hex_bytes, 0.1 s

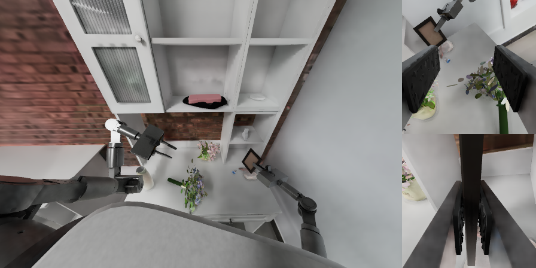R 387 654 508, -39 22 89, 91 22 34, 9. L -153 440 419, 87 46 -14, -33 35 -88, 47. Base. Head 14 37. Camera 803, 0 60 80, 100 0 0

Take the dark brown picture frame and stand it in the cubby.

81487F8E27A48217F9FFF8008008008008008007F9800800800800800
